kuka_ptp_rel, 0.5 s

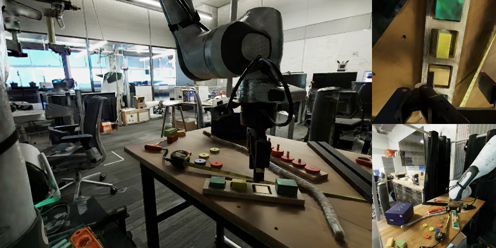R joints -2 5 -7 -144 0 150 40, 463 -77 46, 0 -1 -100, 76 65 -1, 56. Camera 62 -300 259, 63 75 -21, 76 -65 -2

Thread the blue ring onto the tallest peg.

PTP_REL {A1 4.37, A2 -0.24, A3 4.52, A4 0.56, A5 -0.33, A6 -0.90, A7 -0.27}
GRIP(55.1)
